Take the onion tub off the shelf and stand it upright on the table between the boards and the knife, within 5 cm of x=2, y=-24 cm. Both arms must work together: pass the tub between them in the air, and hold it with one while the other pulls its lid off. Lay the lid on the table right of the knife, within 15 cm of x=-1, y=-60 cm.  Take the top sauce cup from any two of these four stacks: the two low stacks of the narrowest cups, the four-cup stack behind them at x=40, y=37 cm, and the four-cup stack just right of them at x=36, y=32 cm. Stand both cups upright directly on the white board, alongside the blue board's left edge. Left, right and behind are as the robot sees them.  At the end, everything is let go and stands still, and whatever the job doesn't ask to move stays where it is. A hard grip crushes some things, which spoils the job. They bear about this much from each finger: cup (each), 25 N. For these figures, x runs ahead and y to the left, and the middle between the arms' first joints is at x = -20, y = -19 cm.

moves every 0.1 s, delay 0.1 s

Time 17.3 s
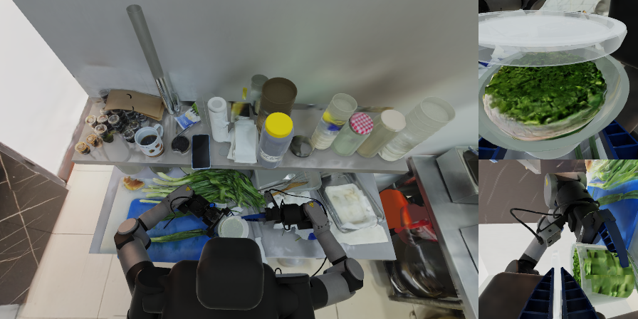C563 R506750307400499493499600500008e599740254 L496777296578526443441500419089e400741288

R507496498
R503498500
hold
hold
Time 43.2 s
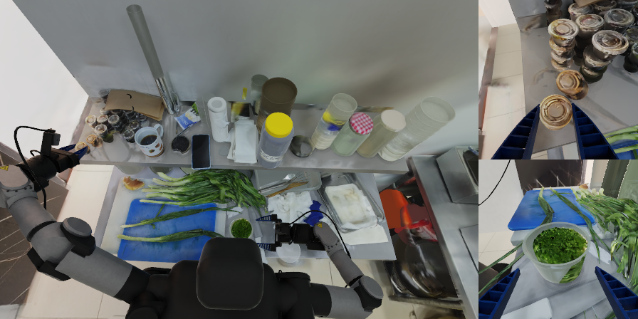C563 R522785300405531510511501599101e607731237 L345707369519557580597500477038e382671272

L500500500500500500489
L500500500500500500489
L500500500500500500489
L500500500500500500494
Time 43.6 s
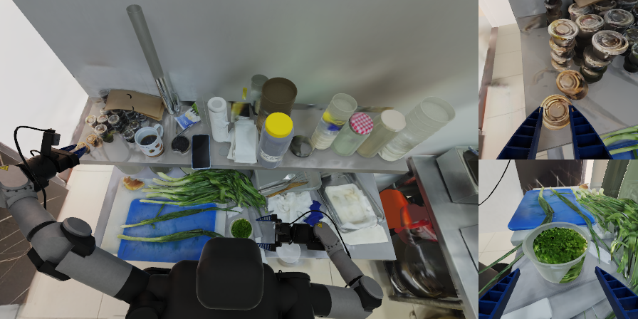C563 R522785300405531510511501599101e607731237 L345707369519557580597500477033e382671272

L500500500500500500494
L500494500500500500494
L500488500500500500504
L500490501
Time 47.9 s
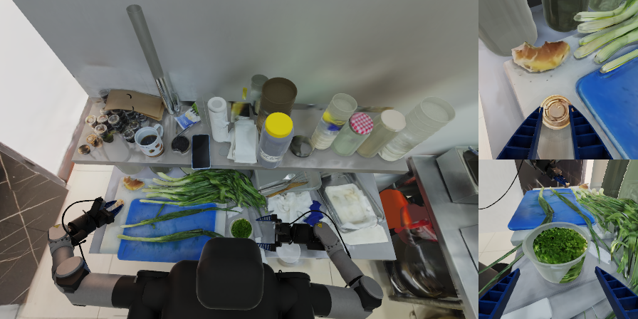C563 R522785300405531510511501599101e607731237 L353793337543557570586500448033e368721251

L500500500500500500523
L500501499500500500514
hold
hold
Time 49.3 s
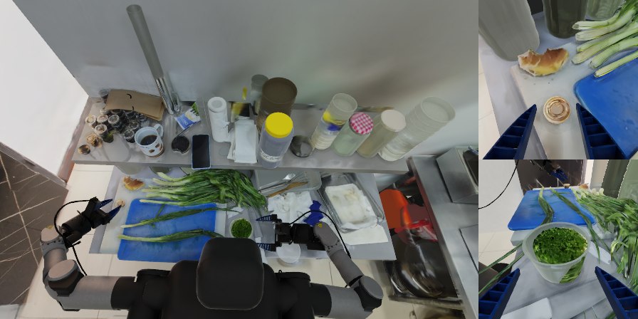C563 R522785300405531510511501599101e607731237 L352785334542557570586500448054e366713248

L499492497
L500497499
hold
hold
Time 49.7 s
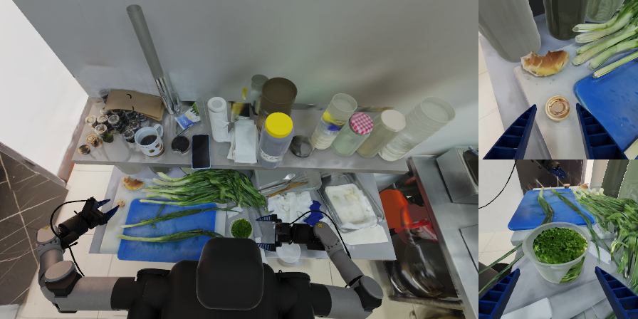C563 R522785300405531510511501599101e607731237 L351783333542557570586500448054e365710247

hold
L496493501500499500500e500495500
L482474504500495501500e499484501
L466449509500491502500e499469503
L459423516501489502500e502457507
L463403523503489503500e506449512
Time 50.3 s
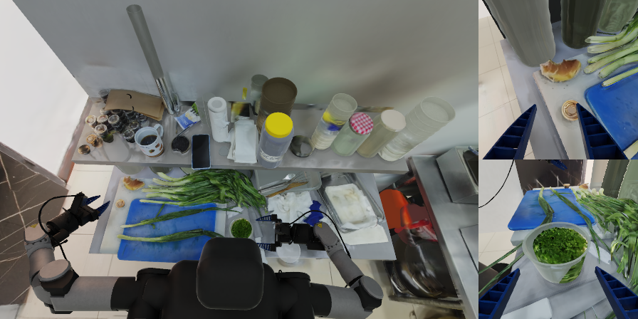C563 R522785300405531510511501599101e607731237 L340763337534557575591500459054e366698249

L476390531504490503500e512443517
L497387539504493502500e519444523
L518389546504497501500e525450527
L541403551503501499500e530457533
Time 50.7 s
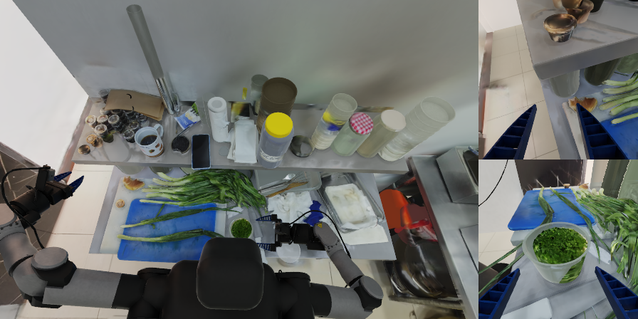C563 R522785300405531510511501599101e607731237 L337716353525553581595503469054e373678257

L554423549502503498500e532464532
L557443542501504498500e530472527
L550462532500504499500e524481521
L532480519499503499500e515490513
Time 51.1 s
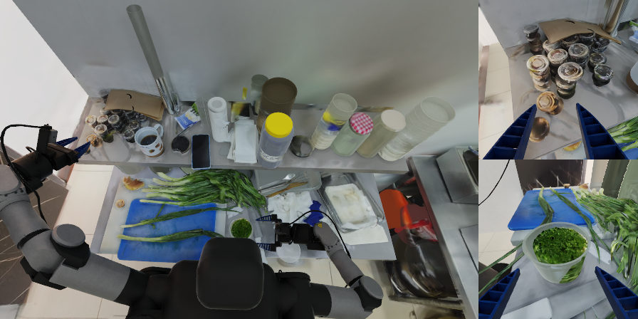C563 R522785300405531510511501599101e607731237 L357692369530550582594501466054e383666267

L513493507e506497506
hold
hold
hold
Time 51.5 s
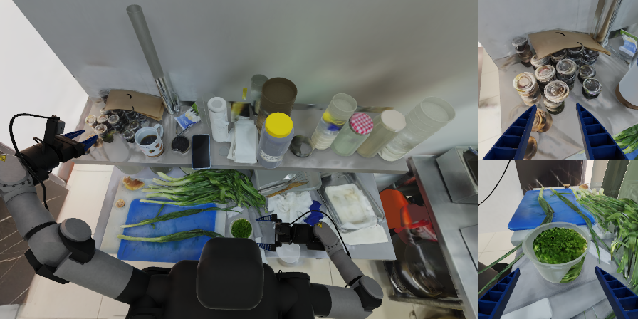C563 R522785300405531510511501599101e607731237 L363689372532550580593499464054e386664271

hold
L502502505
L504506510
L505509511
L504509511
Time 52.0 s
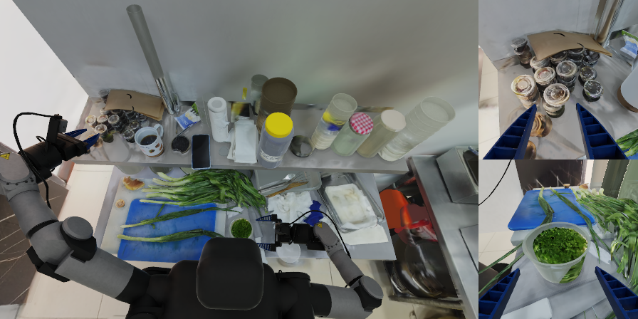C563 R522785300405531510511501599101e607731237 L364690375532550581593500464054e386665272

L504508509
L504508510
L505508511
L505508512
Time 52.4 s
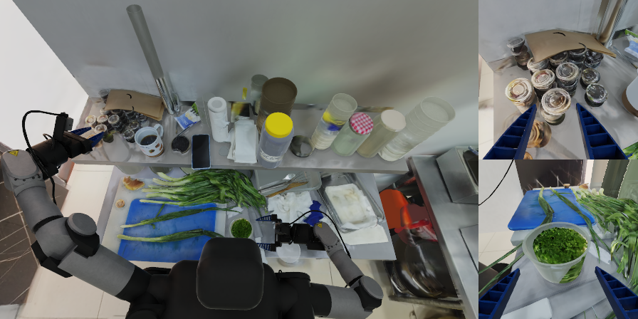C563 R522785300405531510511501599101e607731237 L366693379532550581593499464054e387667275

L504508512
L504507510
L502505505500500500494
L500501501500500500494
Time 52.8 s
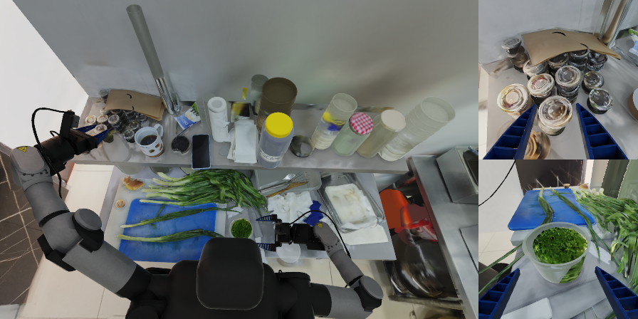C563 R522785300405531510511501599101e607731237 L367695383532550581593500464053e388668278

L500501500500500500489
L500501500500500500489
L500500500500500500489
L500500500500500500489
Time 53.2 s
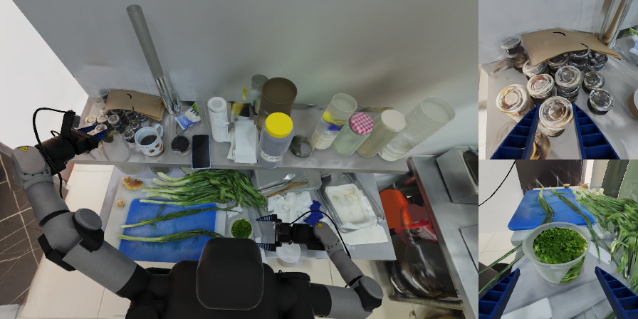C563 R522785300405531510511501599101e607731237 L367696383532550581593500464042e388668278

L500500500500500500494
L500500500500500500494
L500494500500500500494
L500488500500500500504
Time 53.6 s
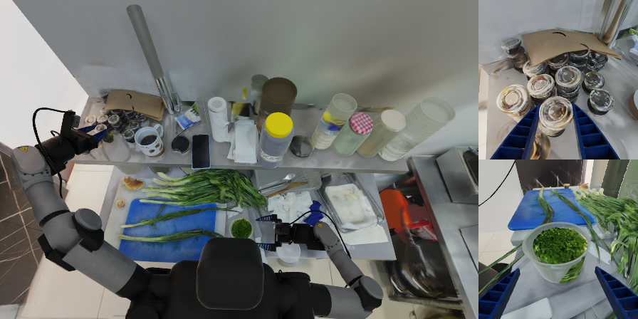C563 R522785300405531510511501599101e607731237 L367695383532550581593500464042e388669279

L500491501
L498494496
L497493491
L495490489
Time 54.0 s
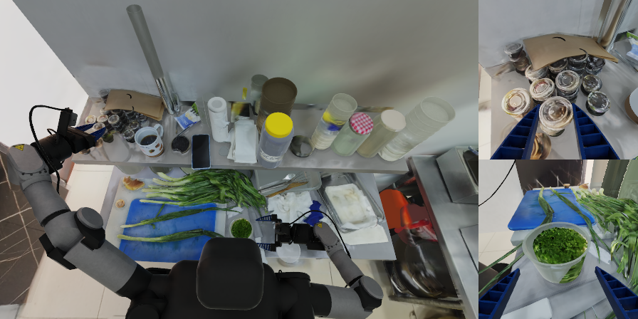C563 R522785300405531510511501599101e607731237 L367691381532550581593500464042e388669279

L495490489
L495491489
L495490489
L495491489
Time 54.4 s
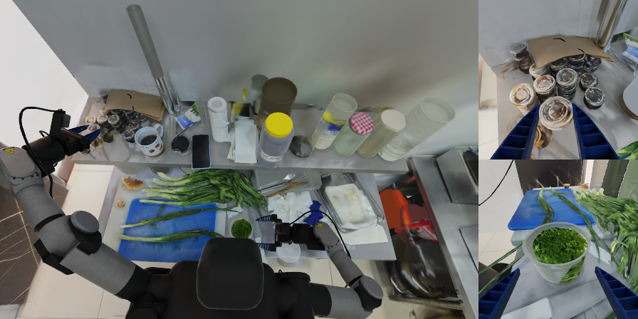C563 R522785300405531510511501599101e607731237 L365687377532550581593500463042e387667276

L495492490
L497495494
L499498498
hold
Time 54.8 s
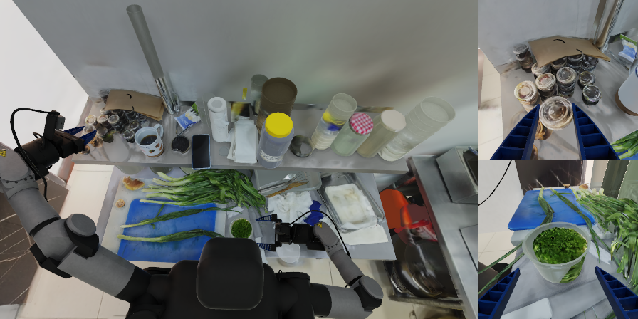C563 R522785300405531510511501599101e607731237 L364685375532550581593500464042e387666274

hold
hold
hold
L494503497e498500497
L479510488501498501500e492502491
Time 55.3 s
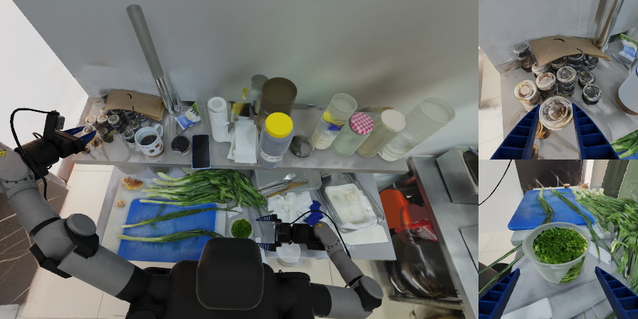C563 R522785300405531510511501599101e607731237 L363685374532550581593500463042e386666273

L459523476501496503500e484505480
L445537463501496504500e477512474
L439554454501496504500e473520470
L442573447499497502500e471527467
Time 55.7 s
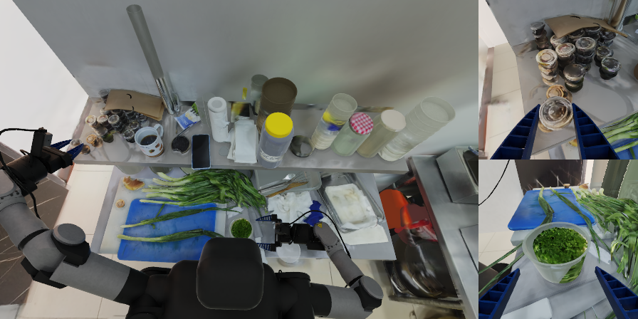C563 R522785300405531510511501599101e607731237 L343700360525550583594507468042e378672264

L455589443498499501500e472536467
L472602444497501500500e475541467
L494611448497504497500e479547470
L516610456498507496500e484551475
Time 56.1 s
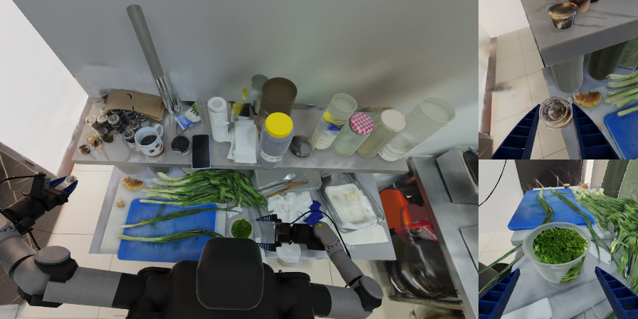C563 R522785300405531510511501599101e607731237 L330741337526553581593507465042e369687252

L534603466499509495500e490550481
L545589473500510495500e495546487
L549574481500510495500e499540493
L542552487500508496500e501530496
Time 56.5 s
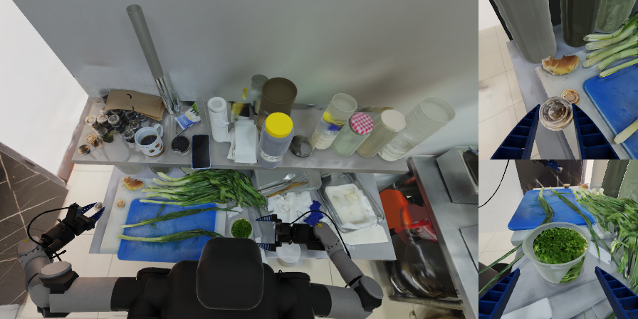C563 R522785300405531510511501599101e607731237 L344775326538552576589502454042e365703245

L527529494501505497500e501518499
L511511498e501508501
L503502501
hold
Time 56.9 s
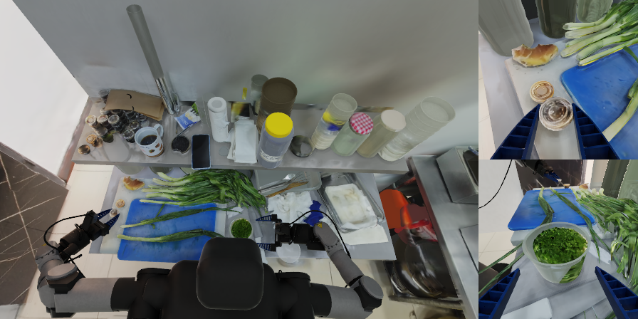C563 R522785300405531510511501599101e607731237 L353786323545550574586500449042e365711244

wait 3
L500506500
L500512500
L500515499
L500514499
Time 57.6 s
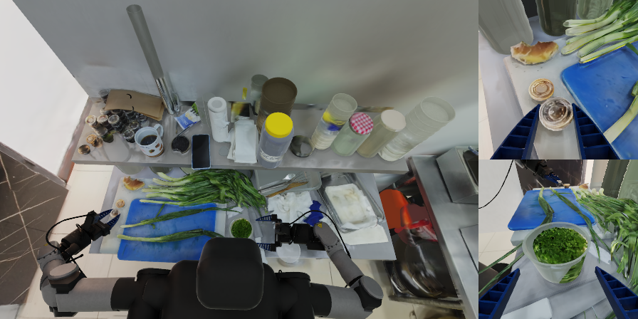C563 R522785300405531510511501599101e607731237 L353789323545550574586500449042e366714244

L500515499
L501509500
L501503500500500500514
L500500500500501500513
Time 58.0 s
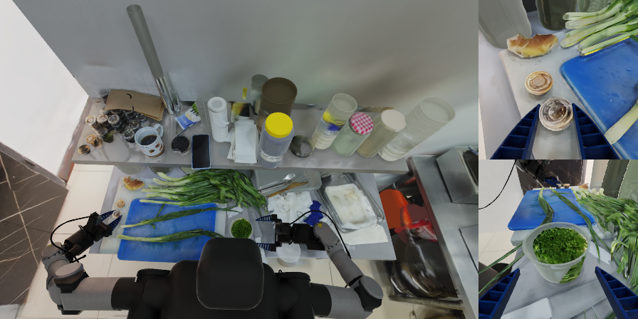C563 R522785300405531510511501599101e607731237 L353794323545550574586500449046e367719245

L499500500500500500509
hold
hold
hold
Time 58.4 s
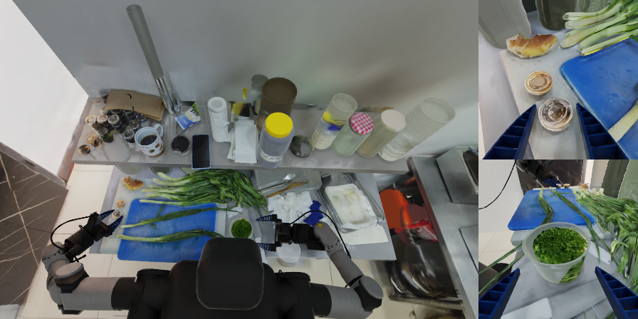C563 R522785300405531510511501599101e607731237 L353794323545550574586500448054e367719245

L499494498
L498488497
L497486496
L498487496
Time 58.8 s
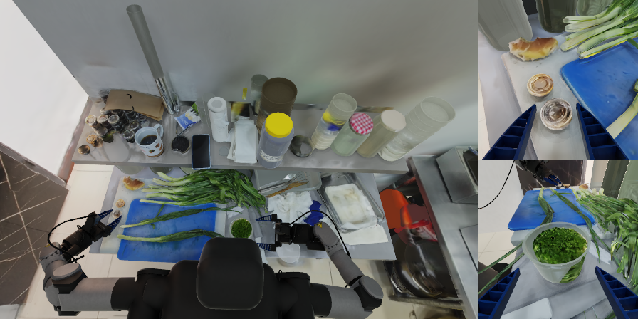C563 R522785300405531510511501599101e607731237 L353790323545550575586500449054e366715244

L498489496
L498488496
L499487496
L498486496
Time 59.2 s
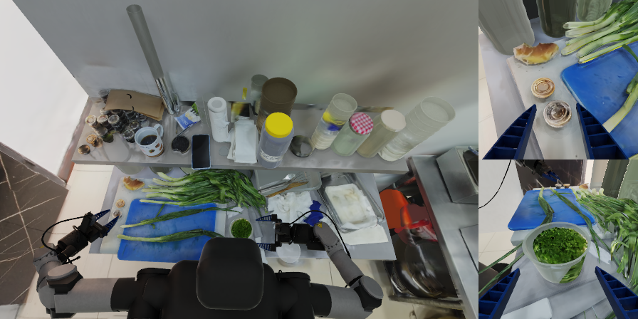C563 R522785300405531510511501599101e607731237 L352785321544550575586500449054e365710243

L498487496
L498488497
L500493498
L501498499
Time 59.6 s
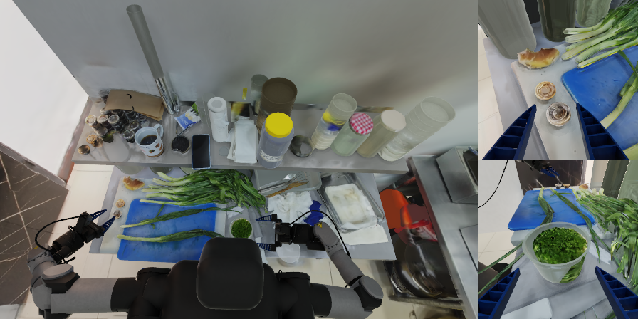C563 R522785300405531510511501599101e607731237 L351780320544550574586500449054e365705243

hold
hold
hold
hold
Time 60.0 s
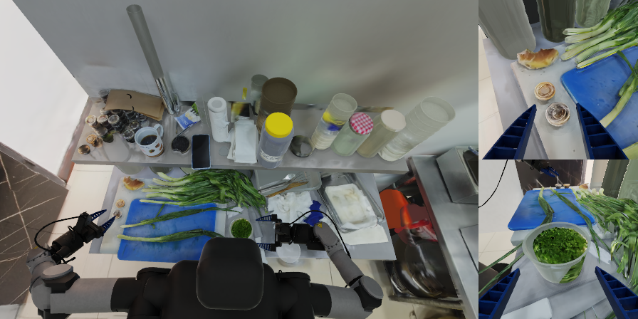C563 R522785300405531510511501599101e607731237 L351780320545550574586500449054e365705243

hold
hold
hold
hold
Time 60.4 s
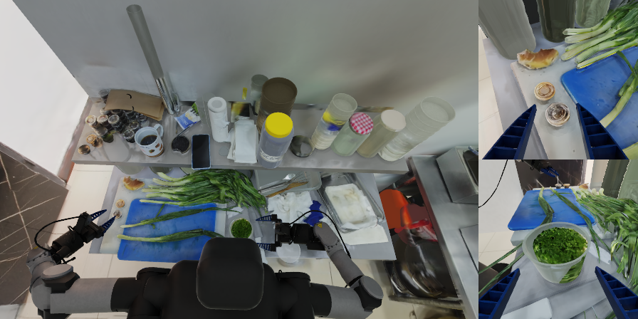C563 R522785300405531510511501599101e607731237 L351780320545550574586500449054e365705243

hold
hold
hold
hold
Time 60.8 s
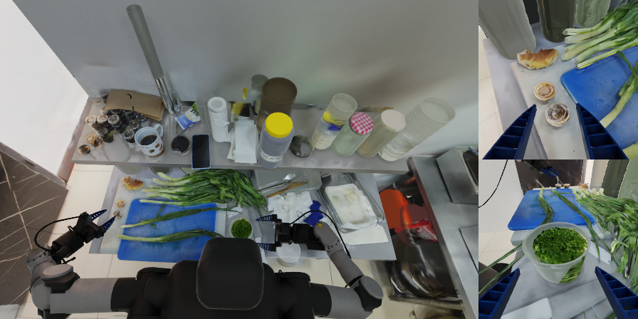C563 R522785300405531510511501599101e607731237 L351780320545550574586500449054e365705243

hold
hold
hold
hold
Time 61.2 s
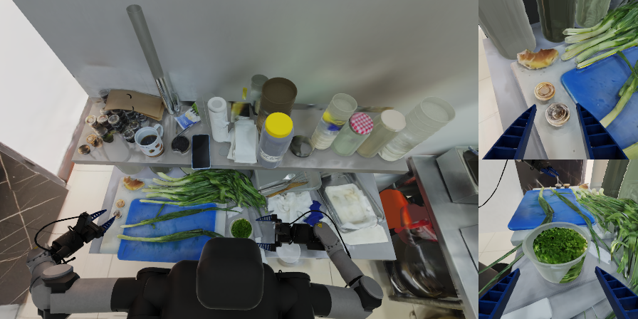C563 R522785300405531510511501599101e607731237 L351780320545550574586500449054e365705243

done
